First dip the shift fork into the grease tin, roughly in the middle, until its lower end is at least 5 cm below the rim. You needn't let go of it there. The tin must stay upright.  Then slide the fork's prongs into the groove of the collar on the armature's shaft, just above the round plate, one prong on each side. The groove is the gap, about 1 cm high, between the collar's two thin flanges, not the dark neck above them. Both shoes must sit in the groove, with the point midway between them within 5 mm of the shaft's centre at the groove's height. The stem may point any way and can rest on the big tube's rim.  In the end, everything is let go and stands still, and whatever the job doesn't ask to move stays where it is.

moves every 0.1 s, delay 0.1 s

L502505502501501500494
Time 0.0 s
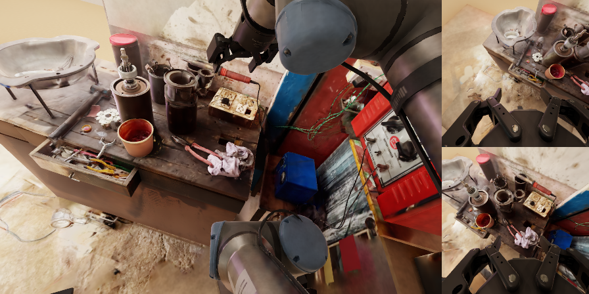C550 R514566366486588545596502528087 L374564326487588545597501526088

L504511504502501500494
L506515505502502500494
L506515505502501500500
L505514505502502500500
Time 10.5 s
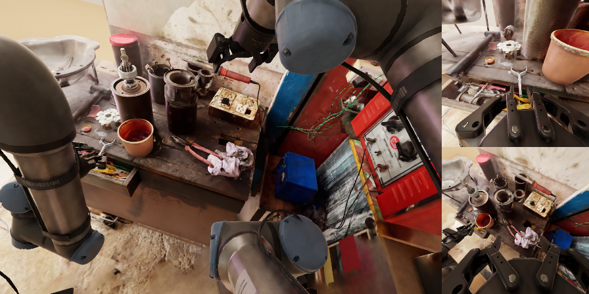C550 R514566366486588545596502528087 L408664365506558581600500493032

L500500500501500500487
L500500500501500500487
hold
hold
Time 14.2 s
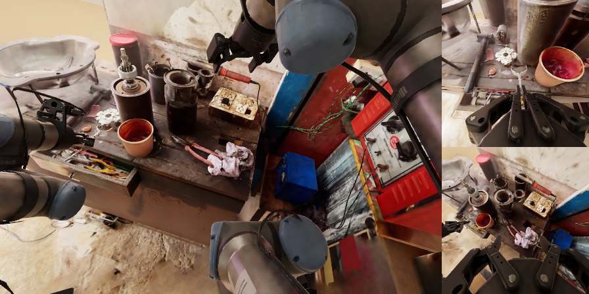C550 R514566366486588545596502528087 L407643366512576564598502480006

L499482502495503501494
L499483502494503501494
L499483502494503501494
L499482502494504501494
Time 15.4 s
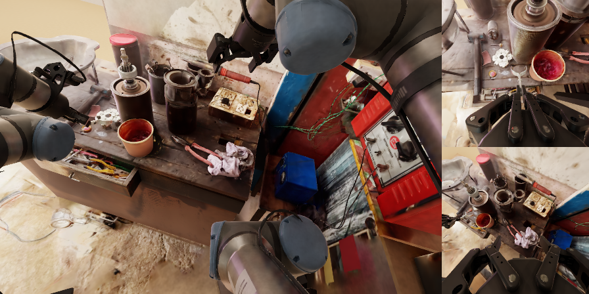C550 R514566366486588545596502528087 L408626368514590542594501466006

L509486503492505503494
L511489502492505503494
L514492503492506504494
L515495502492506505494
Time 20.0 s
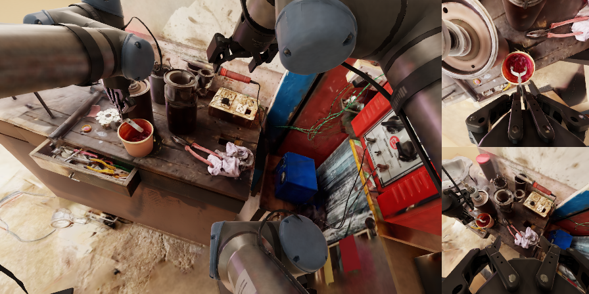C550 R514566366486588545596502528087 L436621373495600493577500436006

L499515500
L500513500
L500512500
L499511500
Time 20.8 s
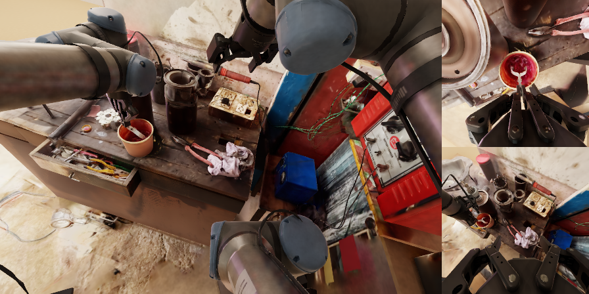C550 R514566366486588545596502528087 L436630373495600493577500436006

L499507500
L500506500
L499506500
L499505500
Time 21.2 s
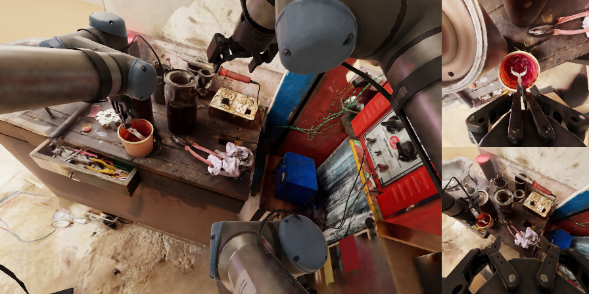C550 R514566366486588545596502528087 L436632373495600493577500436006

L499505500
L500505500
L500504500
L499504499
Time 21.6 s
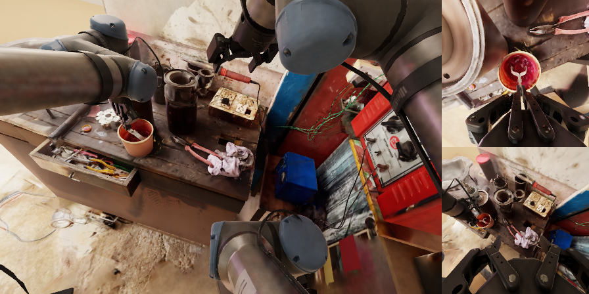C550 R514566366486588545596502528087 L436634373495600493577500436006

L499504499
L499504500
L500503500
L500503500
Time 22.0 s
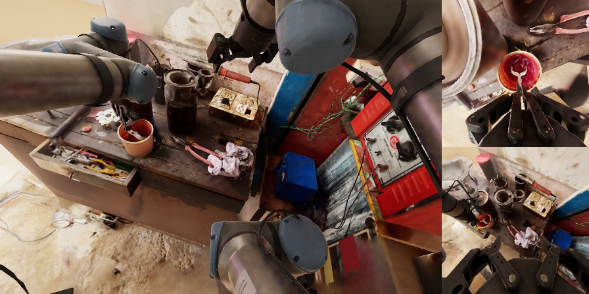C550 R514566366486588545596502528087 L436635373495600493577500436006

L500503500
L500504500
L499504500
L499504500
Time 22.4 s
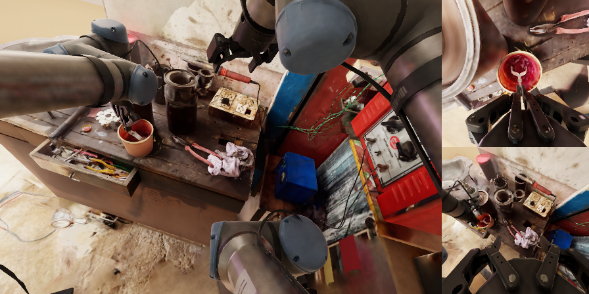C550 R514566366486588545596502528087 L436635373495600493577500436006

L499503500
L499502500
L499501500
L500501500
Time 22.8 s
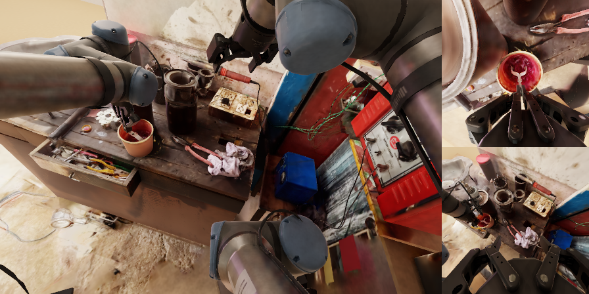C550 R514566366486588545596502528087 L436636373495600493577500436006

hold
L499495498503499498494
L498489496506498496494
L497484495508497495494
L498483496507497495494
L498484496506497495494
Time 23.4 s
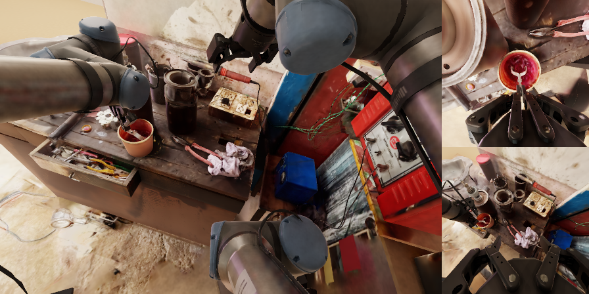C550 R514566366486588545596502528087 L435632372500600501578501438006

L498484496507497494494
L497484496508497494494
L497483496508497494494
L497483496507497495494
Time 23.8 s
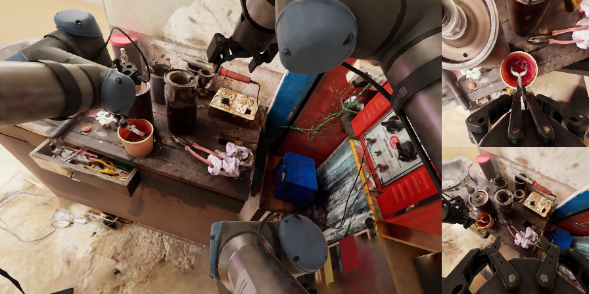C550 R514566366486588545596502528087 L434627370507599510580500441006

L498487497506498496494
L496487497507497496494
L494487498508496495494
L492484498510495494494
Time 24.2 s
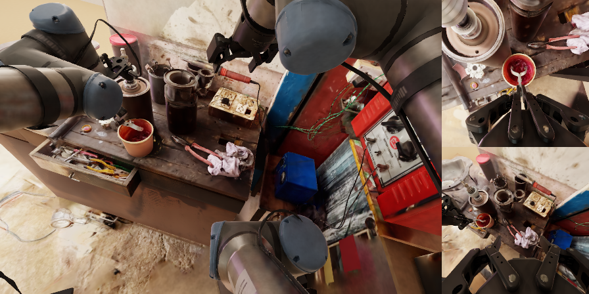C550 R514566366486588545596502528087 L433622369512597519583501444006

L494487499508496495494
L493488499509496495494
L491488500510495495494
L488487500512494494494
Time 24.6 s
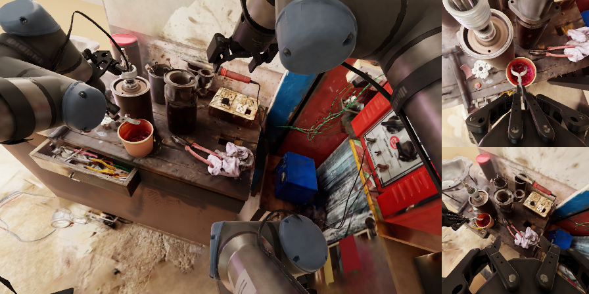C550 R514566366486588545596502528087 L430618369517594531586501448006

L492490501508496496494
L492491501508496496494
L492490502509496495494
L488487501512494494494
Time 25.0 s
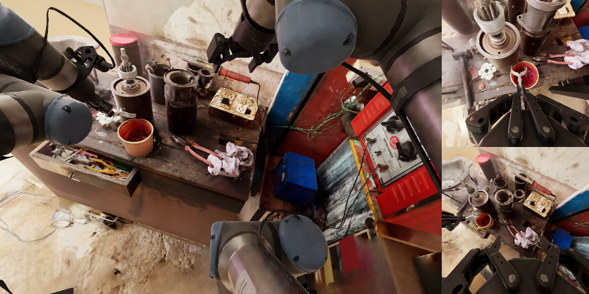C550 R514566366486588545596502528087 L427614369520588542589502454006

L489486502512494494494
L489486502513493494494
L489488503512494494494
L489488505513494493494
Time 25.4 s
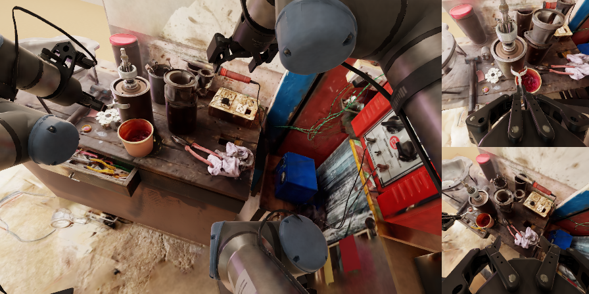C550 R514566366486588545596502528087 L423609370523579557592502461006

L489488507514494493494
L493491505511495494494
L497498505506497497494
L501503506503499499494
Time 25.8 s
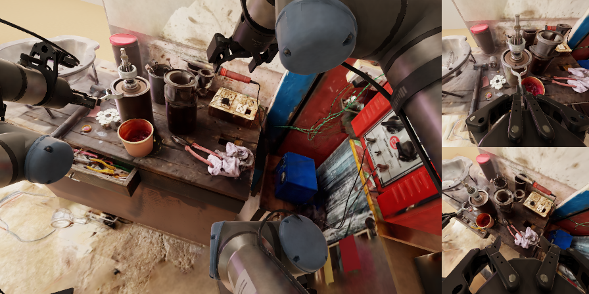C550 R514566366486588545596502528087 L421606372524569568594500466006

L502505508503499499494
L502504507503499499494
L502503506
L501503505502500499494
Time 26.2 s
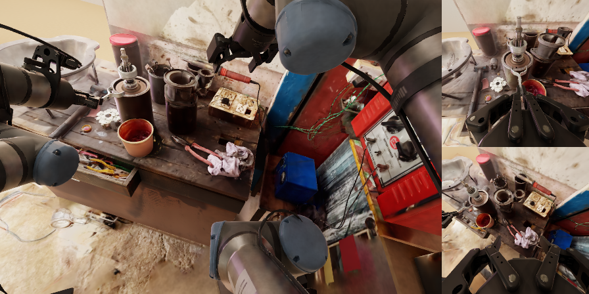C550 R514566366486588545596502528087 L421608375524566571595500467006

L502503505
L501502505502500499494
L501502504
L501501504502500499494
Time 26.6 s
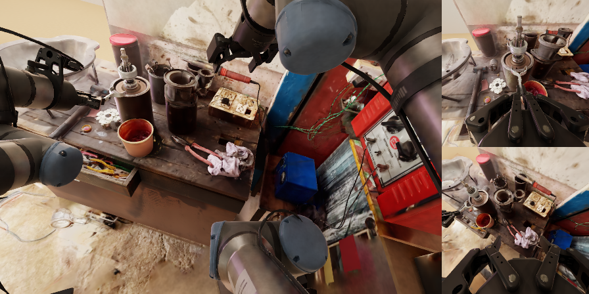C550 R514566366486588545596502528087 L422609377525565572595500467006

L501501503
L501502502
L500502501
L500502501
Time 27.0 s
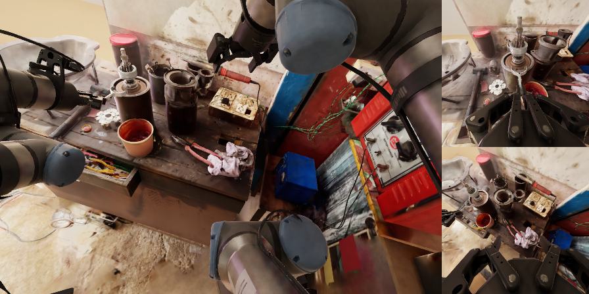C550 R514566366486588545596502528087 L422609378526564573594500467006

L500503501
L501503501
L501503500
L501503500
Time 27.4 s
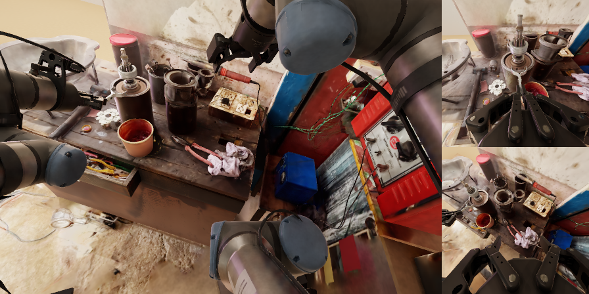C550 R514566366486588545596502528087 L422610378525564573594500467006

L500503500
L500503501
L500502501
L500503501
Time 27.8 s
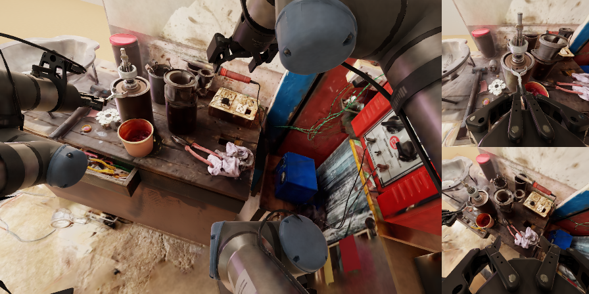C550 R514566366486588545596502528087 L422611378526564573594500467006

L500503500
hold
hold
hold
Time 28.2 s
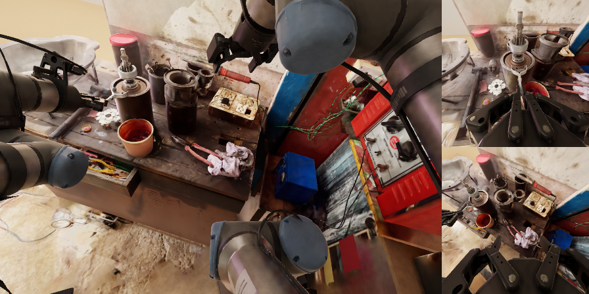C550 R514566366486588545596502528087 L422612378526564573594500467006

hold
L502501504
L503501509
L504500512
L504499512
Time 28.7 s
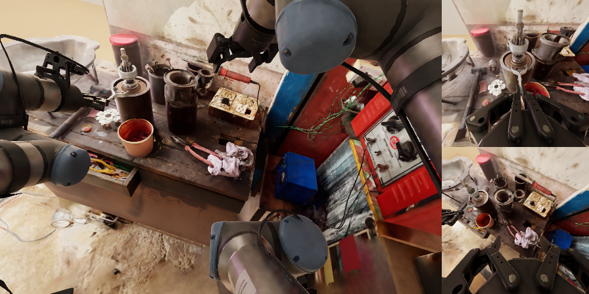C550 R514566366486588545596502528087 L423612380525564573594500467006

L503499508
L503499508
L502499508
L503499509
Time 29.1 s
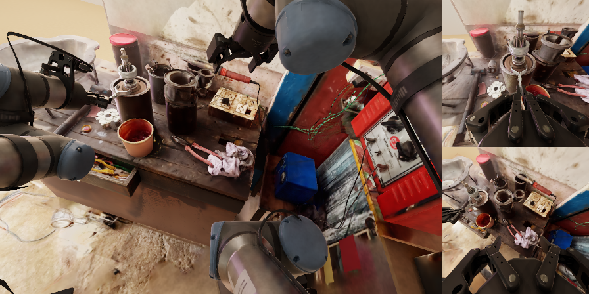C550 R514566366486588545596502528087 L424612383525564573594500467006

L502499508
L502498507
L502498507
L502499506
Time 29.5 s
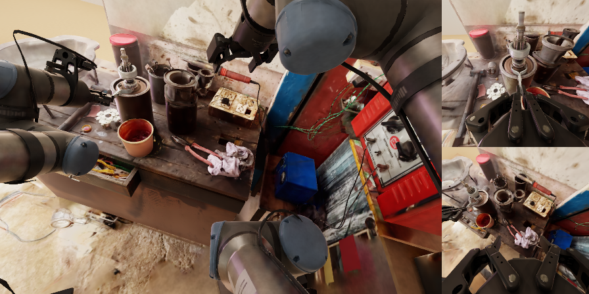C550 R514566366486588545596502528087 L424612386525564573594500467006

L502499506
L502499505
L502498505
L502499505
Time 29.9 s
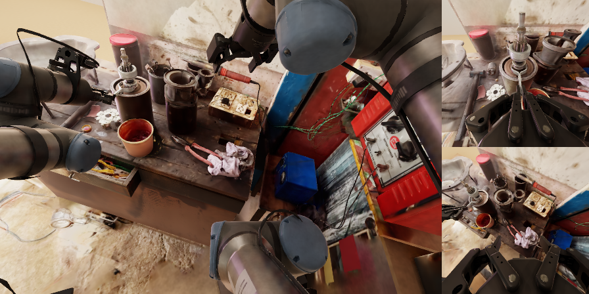C550 R514566366486588545596502528087 L425613387525564573594500467006

L502498505
L502499504
L502498504
L502499504
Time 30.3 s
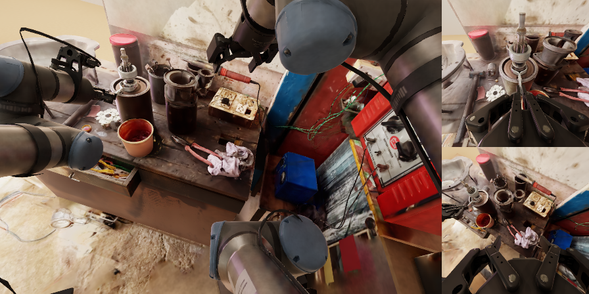C550 R514566366486588545596502528087 L425613389525564573594500467006

L502498504
L501499503
L501498503
L501499502
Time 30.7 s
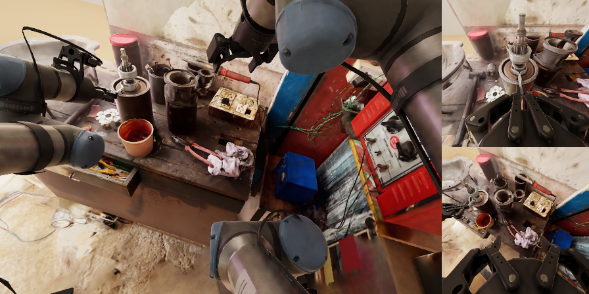C550 R514566366486588545596502528087 L426613390525564572594500467006

L501498503
L501498503
L501499504
L501499503
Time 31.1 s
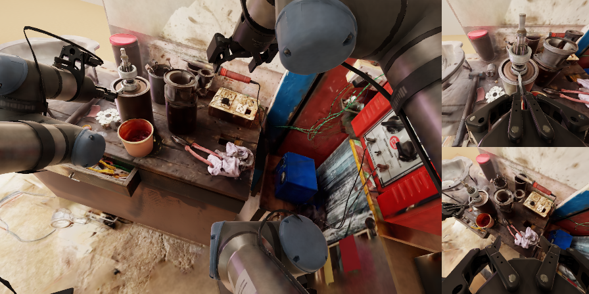C550 R514566366486588545596502528087 L426612390525564573594500467006

L501499504
L501498503
L501498503
L501498501
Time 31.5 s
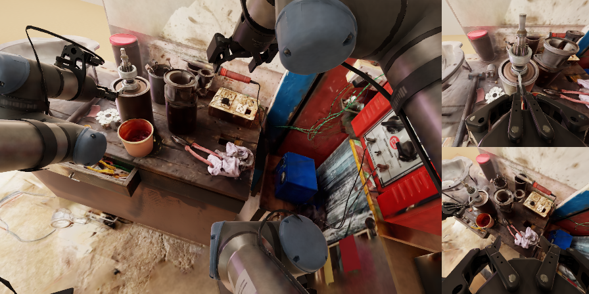C550 R514566366486588545596502528087 L426613391525564573594500467006

L501498501
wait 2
L500499501501500500520
L500499501501500500520
L500499500501500500520
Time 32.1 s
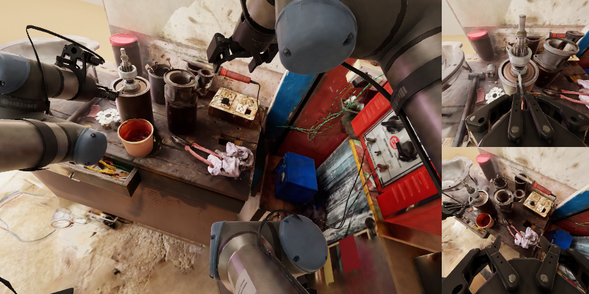C550 R514566366486588545596502528087 L426612392525563573595500467017

L500501499500500500509
hold
hold
hold
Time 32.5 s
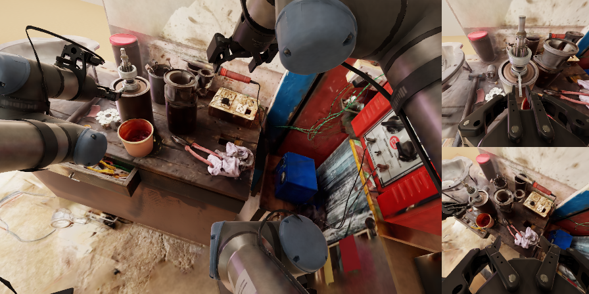C550 R514566366486588545596502528087 L426612391525563573594500467026

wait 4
L499496496500500500510
L497493491500500500510
L496489488500500500509
L495489488
L496489488
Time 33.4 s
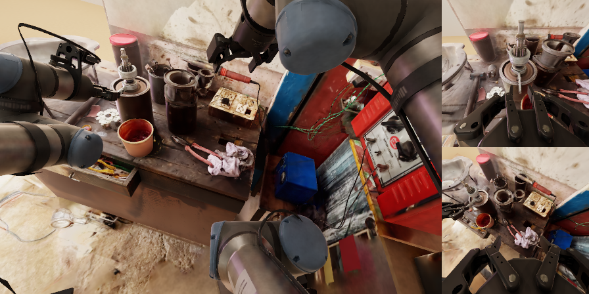C550 R514566366486588545596502528087 L425609388525563573595500467036

L495490488
L496490488500500500510
L496489488500500500510
L496489487500500500509
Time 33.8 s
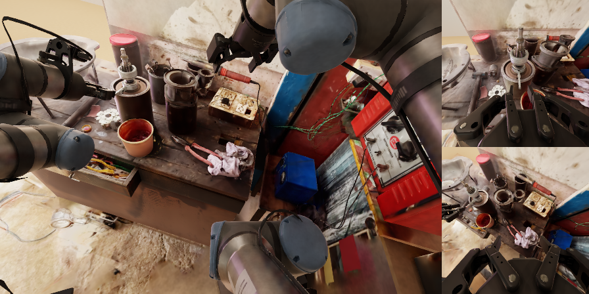C550 R514566366486588545596502528087 L424605384525563573595500467045

L496489487
L495490488
L496490488
L497494493
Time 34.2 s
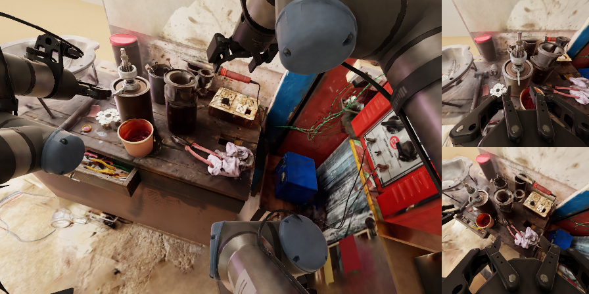C550 R514566366486588545596502528087 L422602379525563573595500467045

L499497496
hold
hold
hold
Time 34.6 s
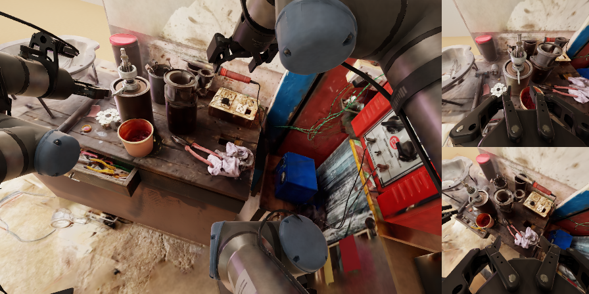C550 R514566366486588545596502528087 L422601378525563573595500467045

hold
hold
hold
hold
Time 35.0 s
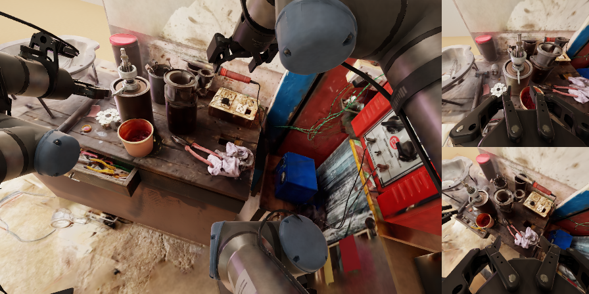C550 R514566366486588545596502528087 L422601378525563573595500467045

hold
hold
hold
hold
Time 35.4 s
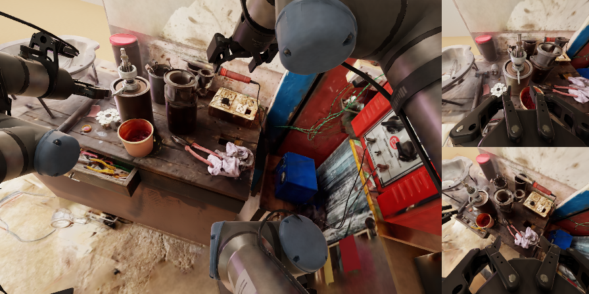C550 R514566366486588545596502528087 L422601378525563573595500467045

hold
hold
hold
hold
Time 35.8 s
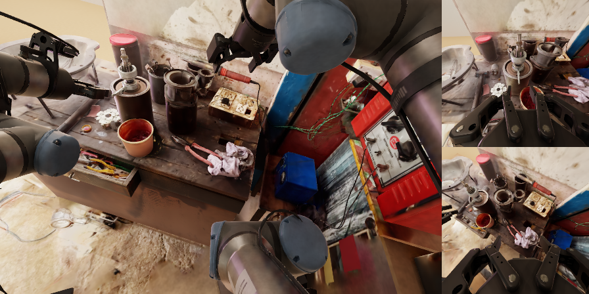C550 R514566366486588545596502528087 L422601378525563573595500467045

done
